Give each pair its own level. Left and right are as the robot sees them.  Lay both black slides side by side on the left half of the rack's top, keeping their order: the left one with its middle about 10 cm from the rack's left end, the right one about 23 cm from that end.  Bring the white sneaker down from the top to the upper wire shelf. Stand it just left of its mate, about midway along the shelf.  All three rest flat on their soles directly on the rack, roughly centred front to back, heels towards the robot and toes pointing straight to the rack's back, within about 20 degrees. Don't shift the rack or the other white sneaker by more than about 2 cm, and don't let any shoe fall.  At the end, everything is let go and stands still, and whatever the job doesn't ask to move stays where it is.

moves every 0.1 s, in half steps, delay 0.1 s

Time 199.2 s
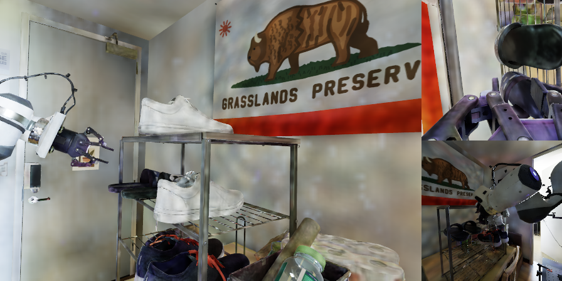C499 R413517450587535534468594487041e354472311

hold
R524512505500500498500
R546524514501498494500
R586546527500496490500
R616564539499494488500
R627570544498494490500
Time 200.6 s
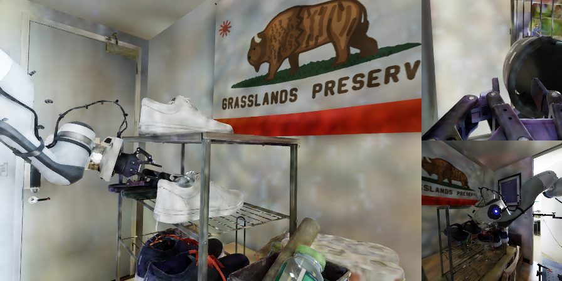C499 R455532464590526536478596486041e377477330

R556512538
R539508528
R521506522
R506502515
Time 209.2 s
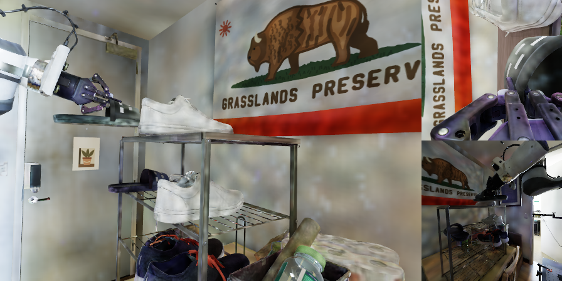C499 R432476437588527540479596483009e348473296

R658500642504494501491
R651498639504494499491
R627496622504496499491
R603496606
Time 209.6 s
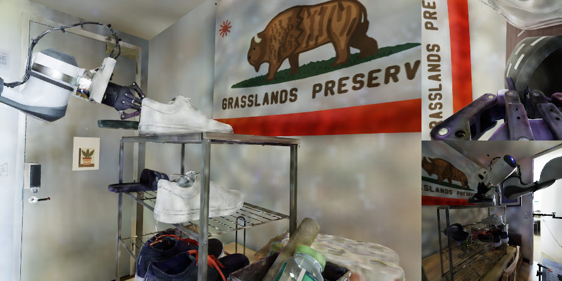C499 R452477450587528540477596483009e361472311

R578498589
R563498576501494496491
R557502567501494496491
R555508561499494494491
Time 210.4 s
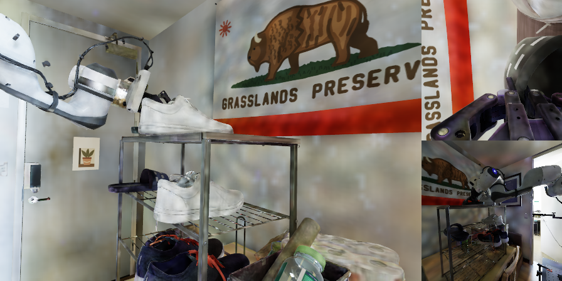C499 R471481463587528541476596485009e376475326

R510502535499494494491
R505496530499496496491
R502496526499496496491
R502498526499496496491
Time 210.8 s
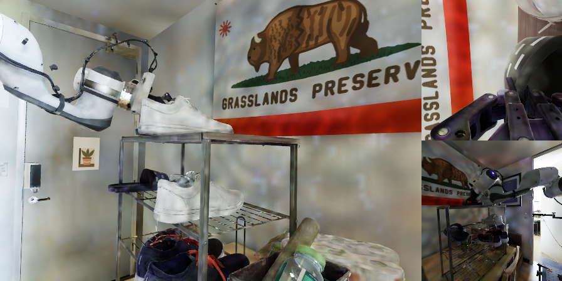C499 R473481465587528541476596485009e378476328

R502502524497496497491
R501504520
R501502512
R501498504
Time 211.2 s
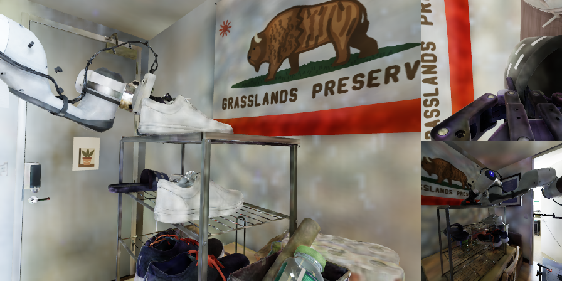C499 R473482468587527542478596484009e379477329

hold
R499498496
R499498496
R497500497
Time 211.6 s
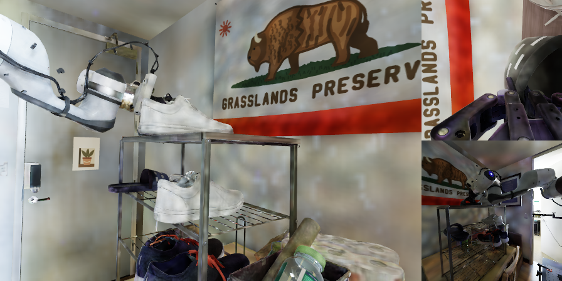C499 R473481468587527542478596484009e380478330

R497500497
R497500497
R499500496
R499500494
R499502494
R499502494
R499500496
R499502496
R497502497
R497502497
R497502497
R497502497500500500533
R499504496500500500533
R499504496500500500532
R500502498500500500523
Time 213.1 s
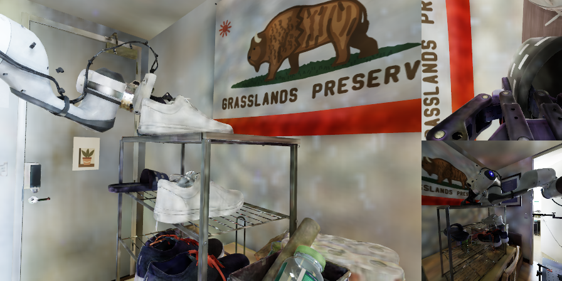C499 R473481468587526542479596484023e379478330

R500502498500500500513
R500506500
R500508502
R502506501
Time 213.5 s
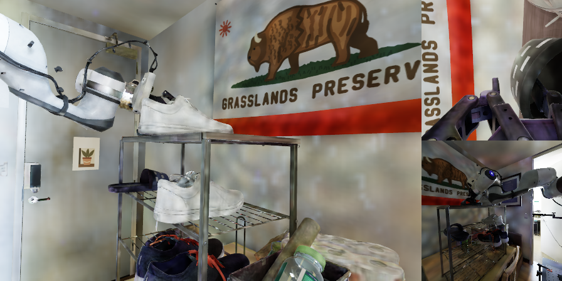C499 R473481467587526542479596484041e379477329

R502504501
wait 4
R477494489
R453490476
R427486459
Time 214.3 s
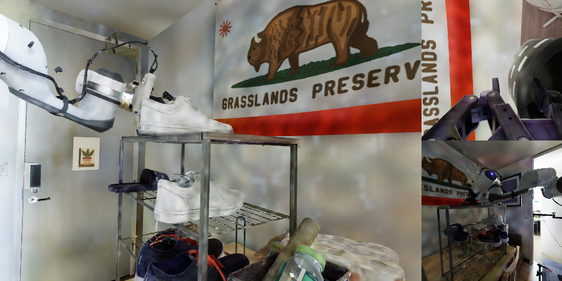C499 R472481467587526543479596483041e377476328

R408484448
R396486440
R390490435
R373496431499506504500
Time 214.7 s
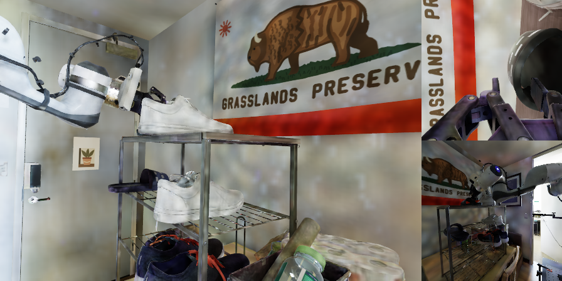C499 R459477463586524545481597484041e370474321

R356498427499508504500
R336502423499508504500
R323504420499508504500
R322528433499506506500
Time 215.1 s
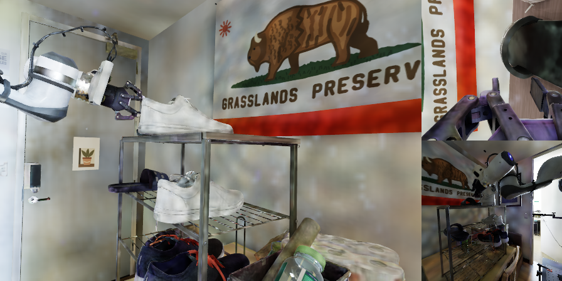C499 R440475457586525546481597484041e361472312

R328552448497506507500
R356594482498506509500
R386628514496504511500
R425652546497502513500
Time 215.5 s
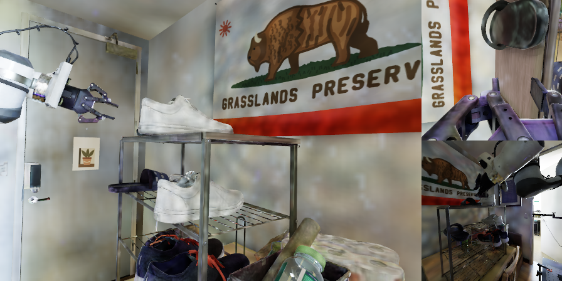C499 R413482452585526546479596484041e352472304

R453662571497502513500
R470656585498502511500
R476652592498502511500
R480622581500502510500
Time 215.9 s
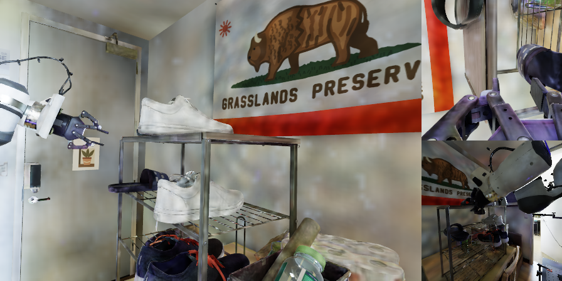C499 R404509462582532548474595481041e355472312

R481592570500502508500
R487544550501504506500
R491512533
R495492522
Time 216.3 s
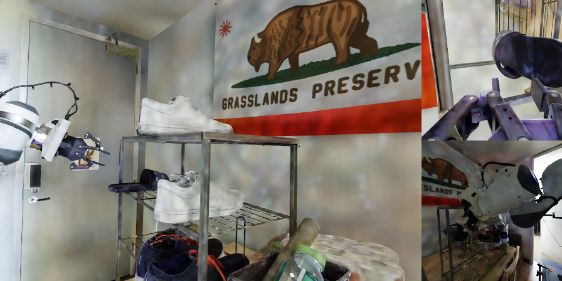C499 R402522468580535548470593480041e360473320

R495486513
R496486511
R496490509
R496494509
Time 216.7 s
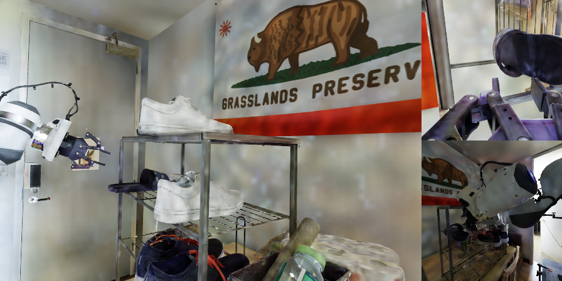C499 R402521469581535548470594481041e361473322

R498498509
R501502506
hold
hold
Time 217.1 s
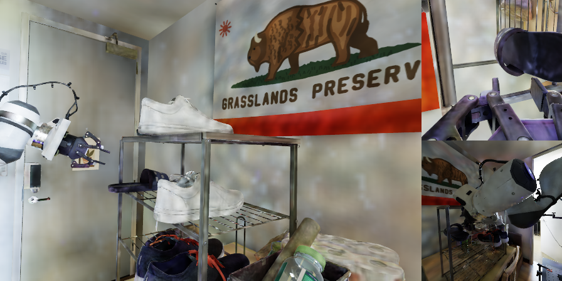C499 R402521470581535546470594482041e362474323

hold
R499498496
R499496496
R499498496
R499498496
R499498496
R499498496
R499498496
R499498496
R499498496
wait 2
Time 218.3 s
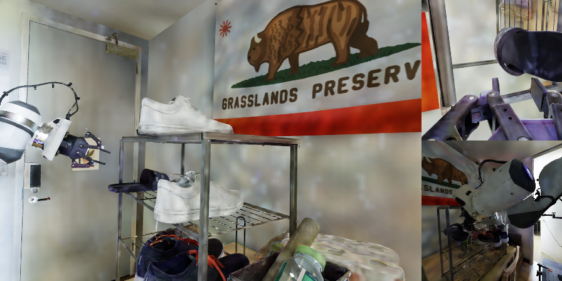C499 R402521471581535546470594482041e362474324

hold
hold
hold
hold
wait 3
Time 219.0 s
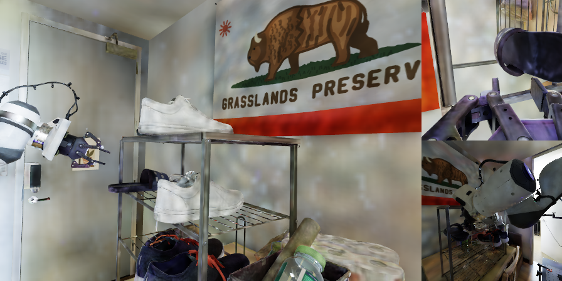C499 R402521470581535546470594482041e362474323

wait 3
R525512511501496498500
R548522522503492493500
R587540539506486490500
R616558557506482490500
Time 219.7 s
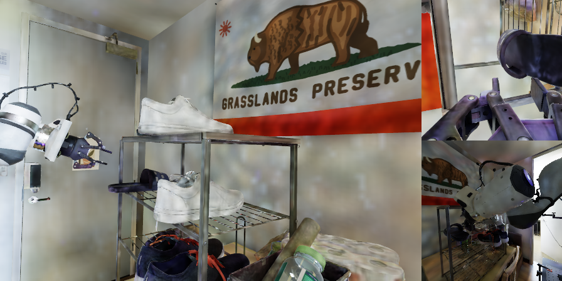C499 R405521471582532548474595483041e363474324

R625564570505484495500
R621564579503488497500
R602550585502492501500
R587536591503494503500
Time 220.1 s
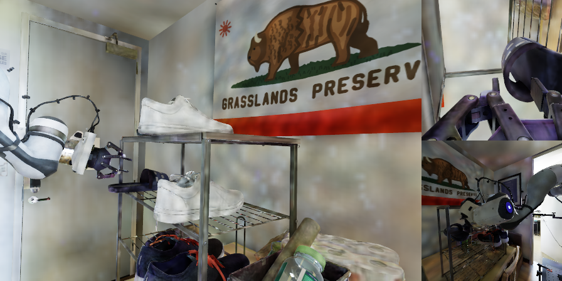C499 R423528476581526553480597483041e369476329

R572526588501494506500
R567520583501494506500
R563518576501494504500
R562516572
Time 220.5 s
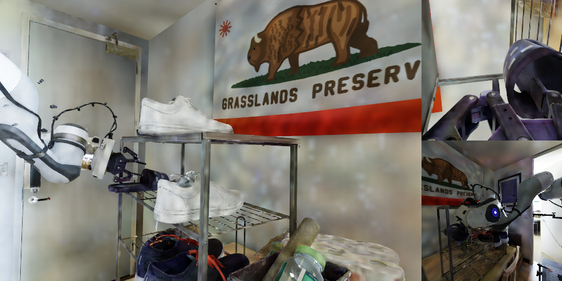C499 R433532484580526554480597485041e377480337

R544514557
R529512547496494501500
R514508536496494501500
R509506529496494501500
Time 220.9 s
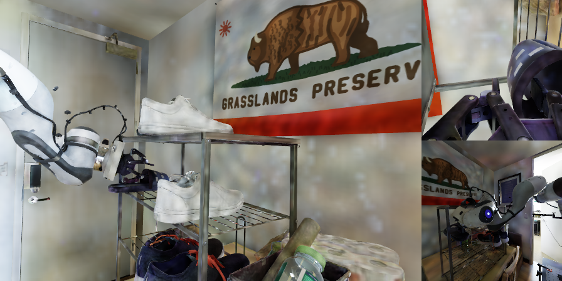C499 R439533489580526554479597486041e381483341

R506504525496494501500
R505506523496494501500
R507506521
R508508515
